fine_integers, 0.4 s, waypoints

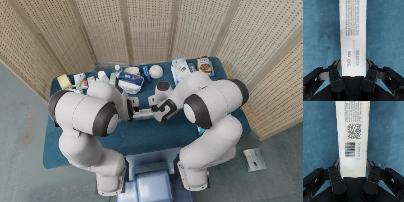R 351 -93 55, 0 -5 -100, 100 8 0, 57. L 331 124 57, 1 -14 -99, -100 -8 0, 57. Camera -142 14 1173, 46 -3 -89, -5 -100 0
35060,-9281,5543,21000,22842,-548,5750,33057,12381,5705,22368,-20640,1589,5700

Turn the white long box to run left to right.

34850,-9471,13343,21087,22776,-612,7694,33057,12381,13505,22224,-20748,1459,7669
